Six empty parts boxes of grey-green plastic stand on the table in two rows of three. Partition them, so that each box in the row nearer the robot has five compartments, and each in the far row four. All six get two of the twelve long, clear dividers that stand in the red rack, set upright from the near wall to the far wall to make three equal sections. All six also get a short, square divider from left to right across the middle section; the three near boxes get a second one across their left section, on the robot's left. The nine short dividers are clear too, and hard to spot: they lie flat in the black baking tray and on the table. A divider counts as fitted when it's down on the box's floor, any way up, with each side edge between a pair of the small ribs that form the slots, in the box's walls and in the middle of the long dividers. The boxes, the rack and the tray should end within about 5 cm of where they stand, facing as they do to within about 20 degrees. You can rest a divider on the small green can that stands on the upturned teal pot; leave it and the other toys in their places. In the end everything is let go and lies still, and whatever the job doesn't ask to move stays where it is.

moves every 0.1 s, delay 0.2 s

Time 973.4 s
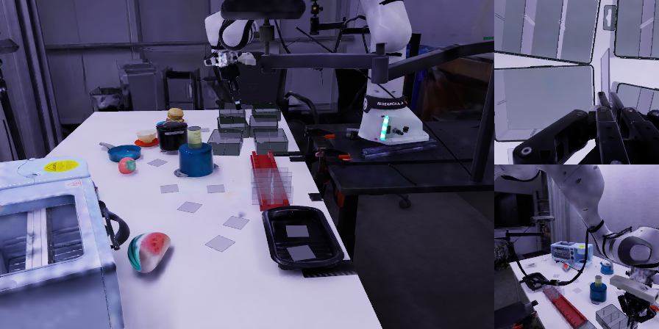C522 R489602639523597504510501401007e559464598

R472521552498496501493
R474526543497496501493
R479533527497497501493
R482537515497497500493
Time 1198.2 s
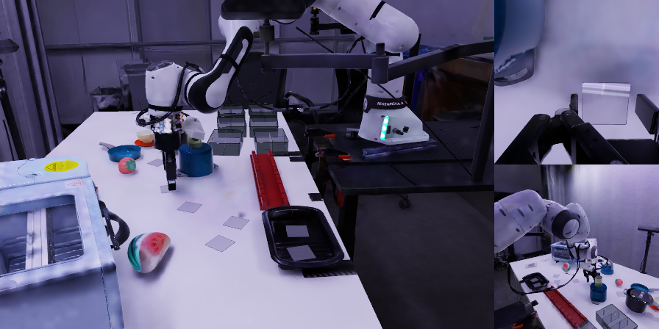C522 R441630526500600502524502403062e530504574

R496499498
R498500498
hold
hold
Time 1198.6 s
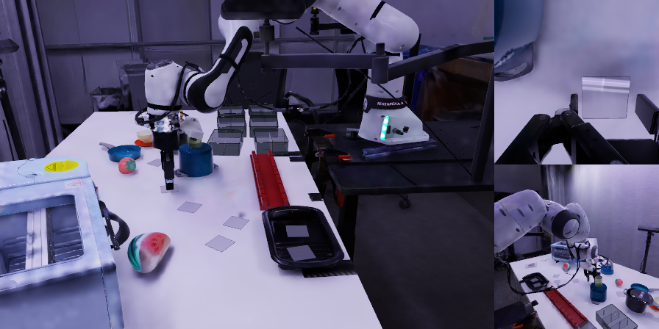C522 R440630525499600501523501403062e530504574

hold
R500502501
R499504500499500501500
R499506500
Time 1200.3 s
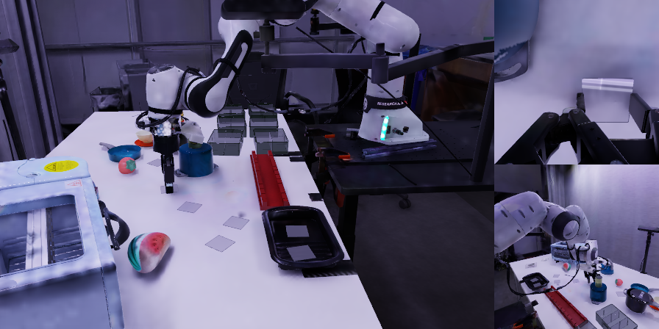C522 R440633525498600500524500403050e529505574

R501501502500500500486
R501501502
R501501502
R501501502
R501501502
R501501502
R501501502
R501501502
R501501502
R501501502
R501501502
R501501502
R501501502
R501496502
R501492502
R501484502
R501477502
R502464502
R504453501500501499490
R507440503
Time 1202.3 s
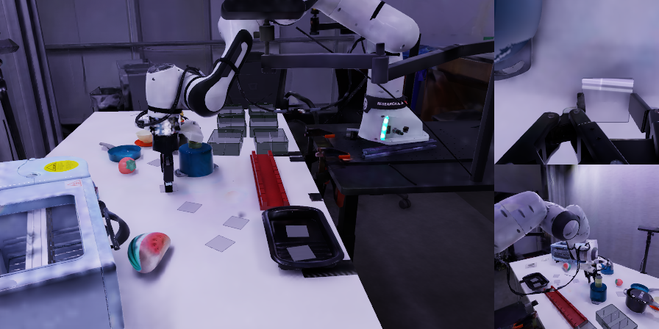C522 R439632526497600500523501403049e530504574

R512432505500502498490
R519426516499503498490
R526423525499504498490
R535431541499505498490
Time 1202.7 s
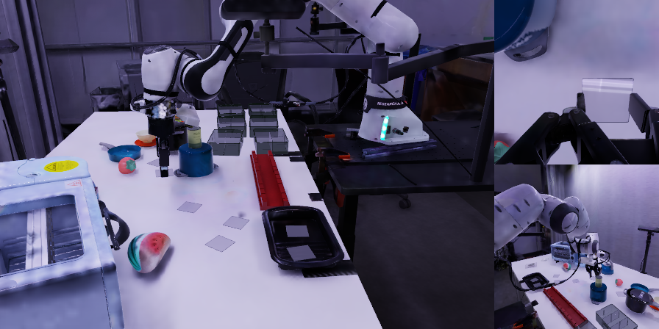C522 R437618527496600501523502403049e532497576

R543440554499505498490
R547451558499504498490
R548459558499503498490
R544466550
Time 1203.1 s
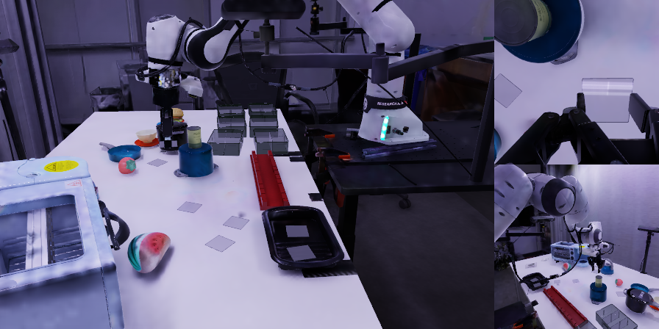C522 R441600539496600502517502401049e539483582

R540470543498501500490
R534485530
R528498520
R521508508497500501490
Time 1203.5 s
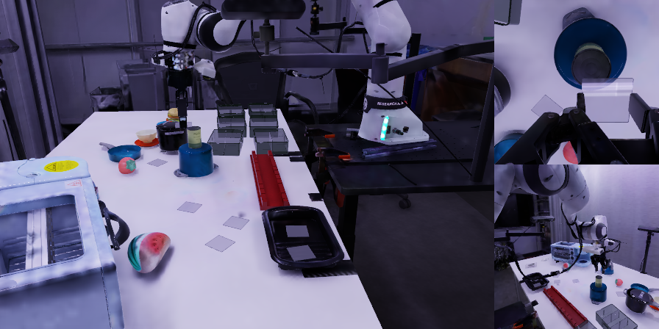C522 R449593556499600503514503401049e549472589

R515512499497500501490
R509507496497500501490e505495496
R505501496497500502490
R502498495497500502490
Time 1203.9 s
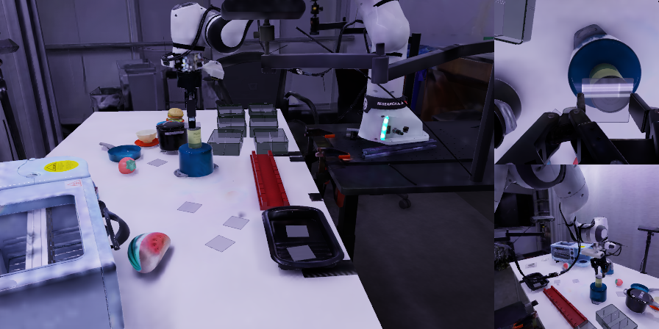C522 R455596561500600503513503401049e551469591

R502496495
R503496495
R503496495
R504496496
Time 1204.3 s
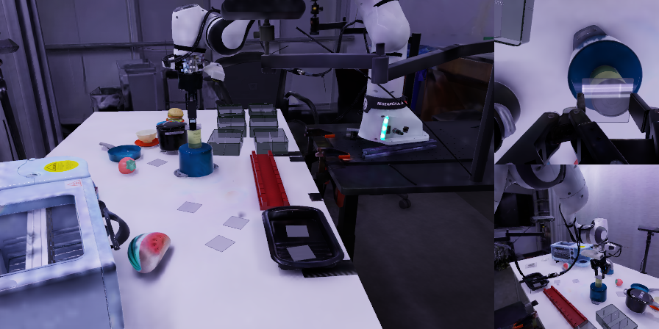C522 R455597561499600502513502401049e551469590

R504495498
R503495499
R501496501
R500497501
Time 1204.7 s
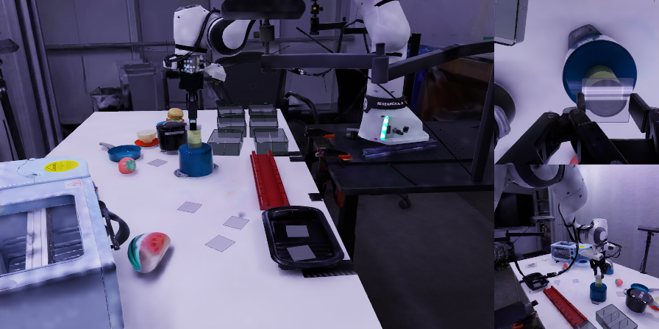C522 R455596560498600500513500401049e552468590

hold
hold
hold
R499503499
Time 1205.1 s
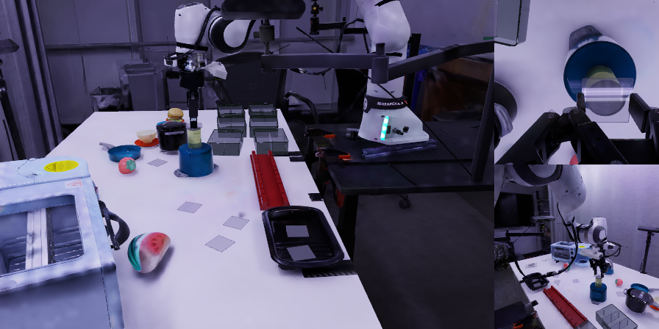C522 R456595560498600500513500401049e553467589

R499505499
R499504499500500500521
R499504499500500500521
R498503499500500500521
R498503499500500500513
R498503499
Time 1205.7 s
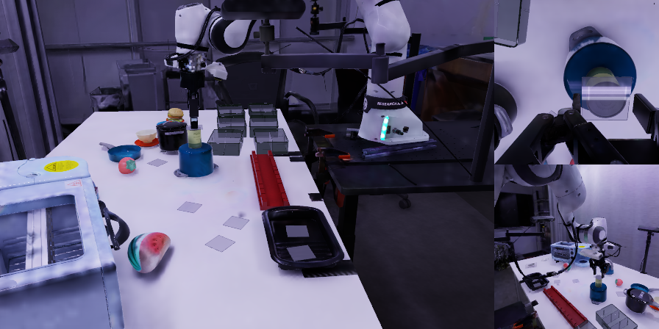C522 R456595560498600500514501401062e553467589

R498503499
R498503499
R498503499
R498503499
R498503500
R498502500
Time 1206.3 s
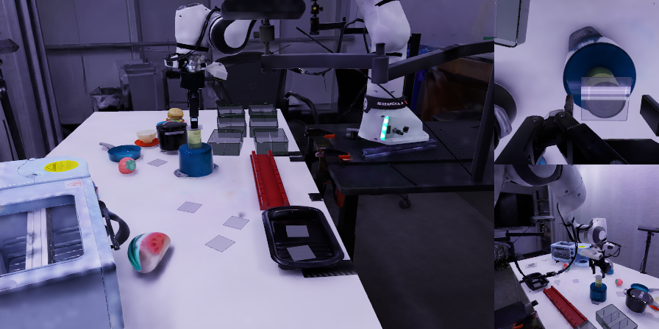C522 R456596560498600500514500401070e553467589

R497501500
R499500501499500508500
R502500501498500515500
R509502503498500520500
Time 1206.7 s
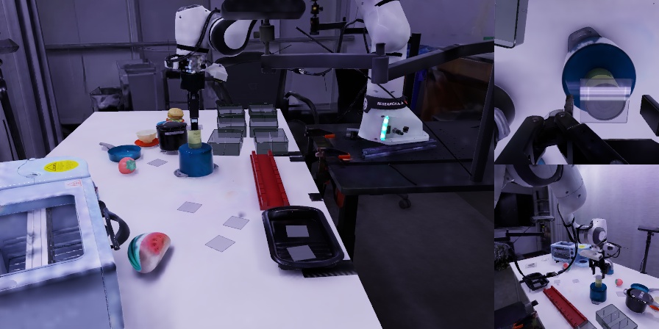C522 R456596559497600500514500401070e553468589

R518500506498501522500
R523496508498501523500
R524493507498502524500
R523492506498502520500
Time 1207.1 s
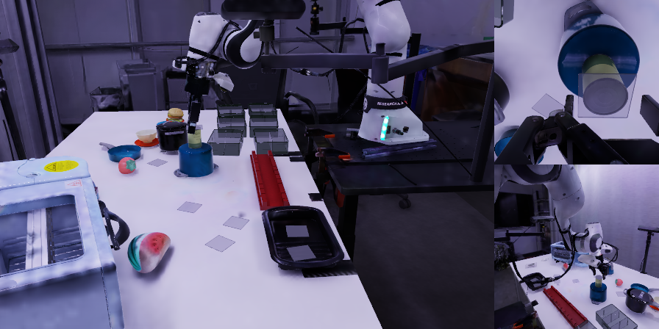C522 R453599559476597495515499401070e554466589

R522490501498502516500
R519489499497502517500
R517489498496502520500
R516490497495502524500e504518409
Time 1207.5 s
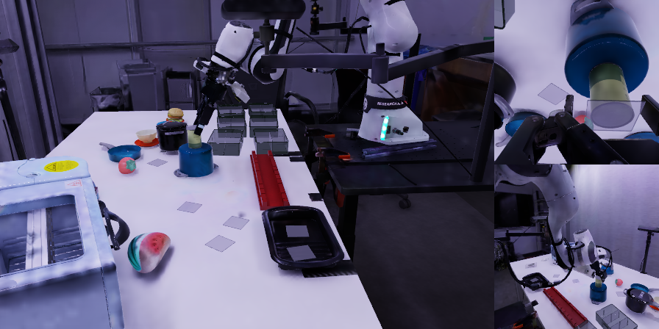C522 R457601561456590494515501401070e556465580

R512493499496502520500e502519426
R508497504499501515500e500517446
R505499508502501508500
R502500510502501504500
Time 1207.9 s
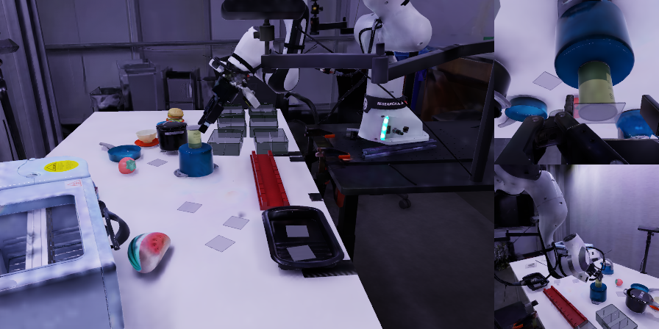C522 R461598558442581490514497401070e557466563

R501499510
R502499508
R504501506
R504501504
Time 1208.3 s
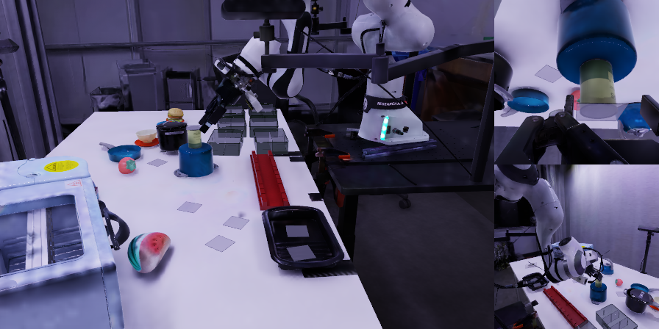C522 R461598559437577491514499401070e557469555

R503501502
R502500500
hold
hold
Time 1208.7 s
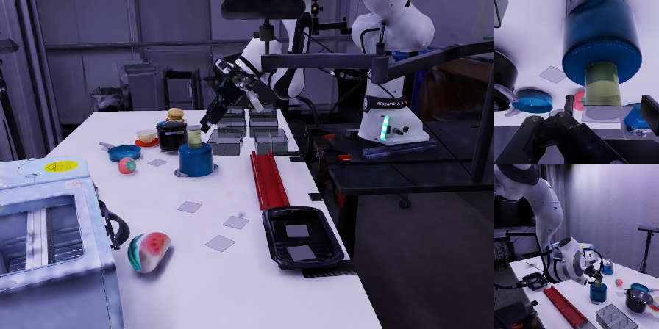C522 R462598561437577492513500401070e557469555

hold
R500499499500500499465
R500499499500500499465
R500500499500500499468
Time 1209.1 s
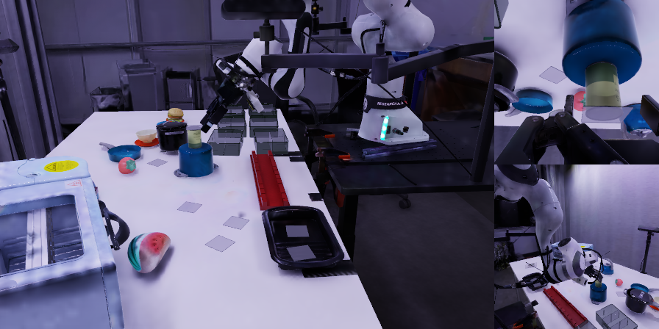C522 R462598561437577492513500401069e557469555

R500500499500500499477
R500500500500500499486
R500500500500500499486
R500500500500500499486
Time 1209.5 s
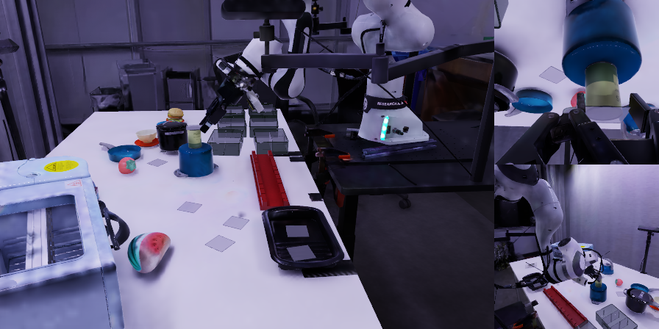C522 R462598561437577492513500401050e557469555

hold
hold
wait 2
R500493501
R500487500
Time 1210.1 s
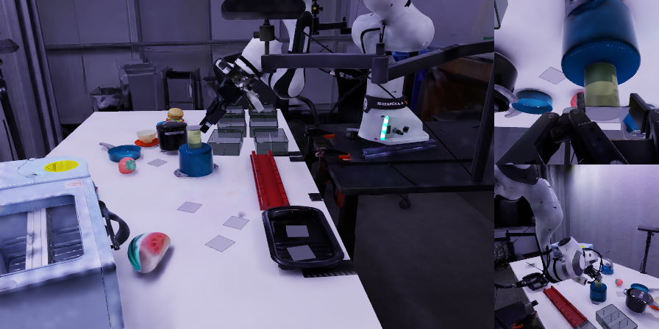C522 R462598561438578492513500401050e557469556

R501478505500500494490
R504471510501500488490
R507472526501502479490
R504474535501504481490
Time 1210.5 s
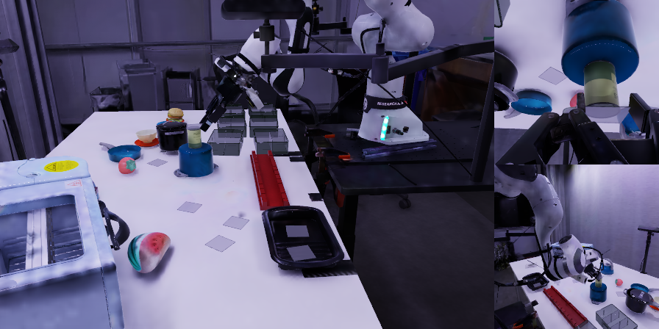C522 R463597560441581492514501401050e559466560

R507481536501504480490e529480597
R509490528501502482490e523488575
R513497532501502473490e518495568
R515500539500503465490e512500562
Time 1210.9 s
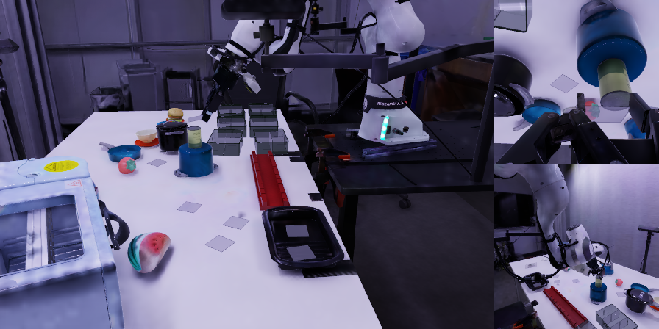C522 R464591567452587495512501401049e565458580

R517502544499503458490e503507557
R520503545497504453490e490516554
R519504540494504451490e475527550
R515509532491505452490e458540548
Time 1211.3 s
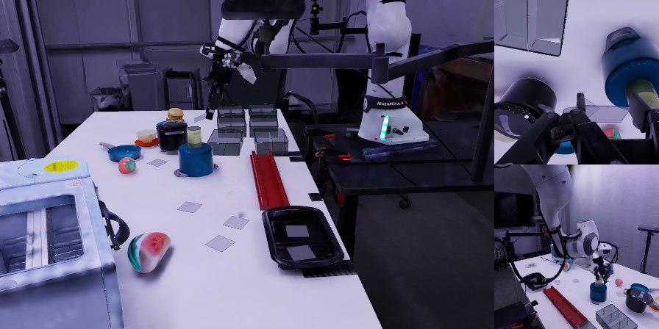C522 R467592579473596503509506401049e568457592

R510516525489506454490e442553546
R505524520488508457490
R502531519489509460490
R501537520490509461490
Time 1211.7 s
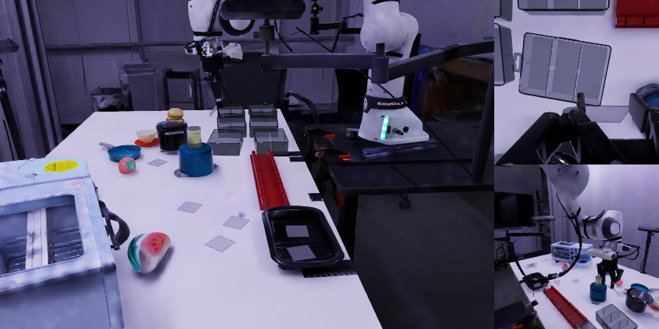C522 R475587596519598506507505400049e564462601

R501542521492508462490
R500545521493508463490
R496552514495507469490
R493558507496506474490
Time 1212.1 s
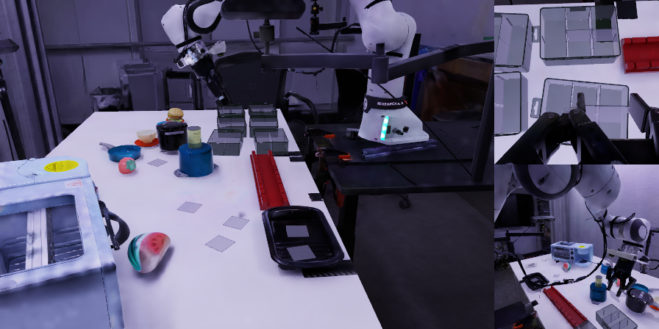C522 R480589608556583498500498400049e549479610

R491558498498504483490
R490555492499502490490
R491543489500501495490
R492532489
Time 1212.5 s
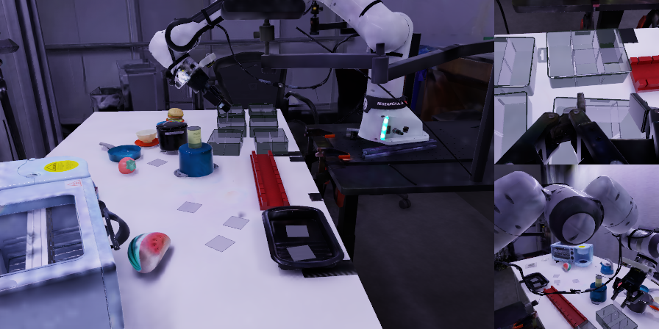C522 R481598614573567491493495400049e537500612

R494524490
R496522491
R497523490
R499525490
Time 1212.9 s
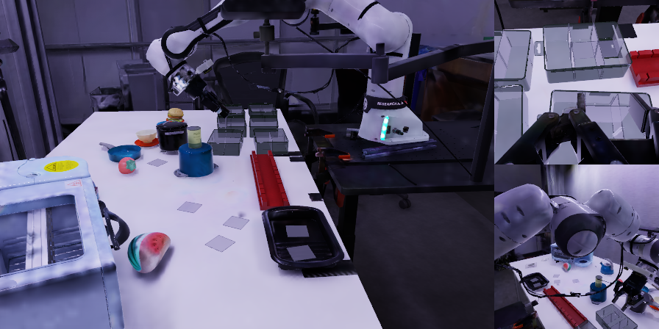C522 R480601613575566490492494401049e534507611

R499524490
R499519492
R498511495
R498503499
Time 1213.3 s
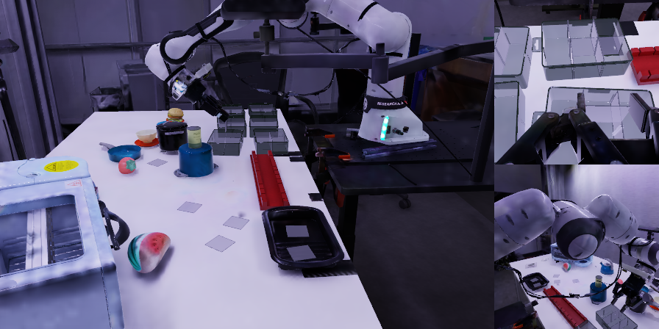C522 R480605612576565492493496400049e533510609

R498498501
R499496501
R500497499
R502498498
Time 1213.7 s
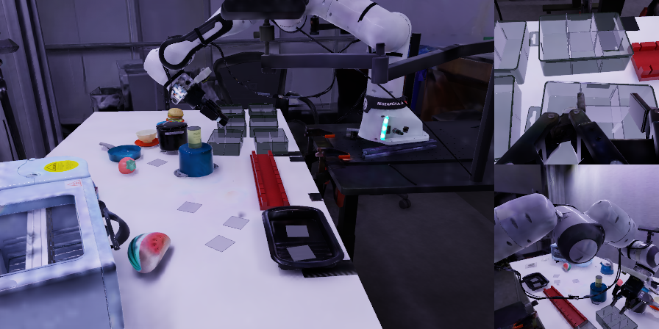C522 R479608611576564492493496400049e532512608

R502498499
R502498499
R502498499
R502498499
